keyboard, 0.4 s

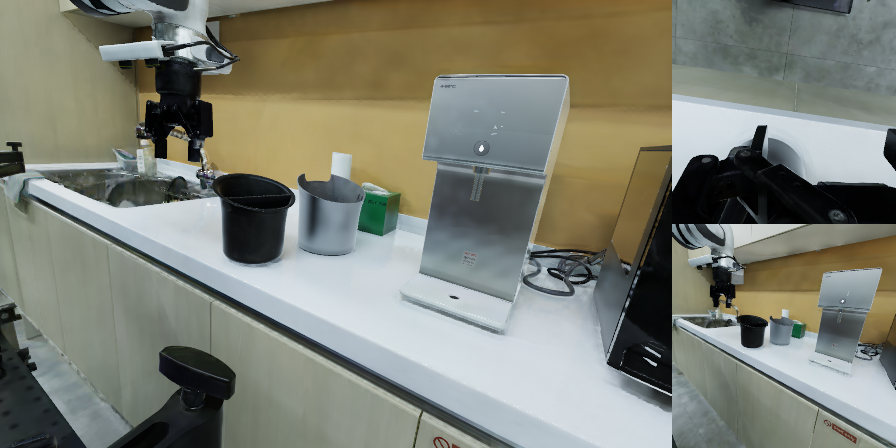R -281 84 624, 0 99 -12, -89 6 46, 85. Camera 290, 3 27 96, 100 -10 0

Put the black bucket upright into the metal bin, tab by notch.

> d48 r11 w22 i5 e8 x35
